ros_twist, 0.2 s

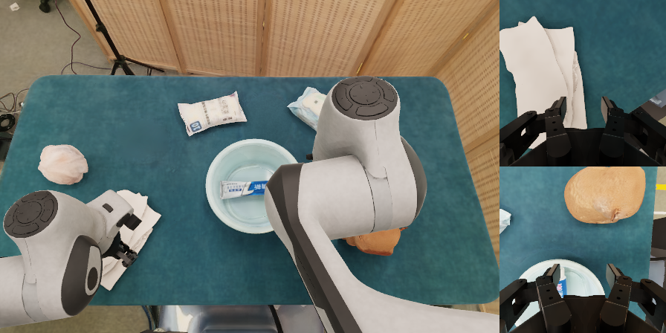R 428 -169 244, -1 -12 -99, -100 -6 1, 59. L 294 285 115, -3 0 -100, -57 -82 2, 46. Camera 229 -11 849, 36 1 -93, 6 -100 1

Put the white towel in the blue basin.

right_twist: {linear: {x: -0.094, y: -0.217, z: 0.072}, angular: {x: 0.29, y: -0.01, z: 0.02}}
right_gripper: {position: 0.059}
left_twist: {linear: {x: -0.009, y: 0.011, z: -0.042}, angular: {x: -0.01, y: -0.03, z: 0.27}}
left_gripper: {position: 0.044}
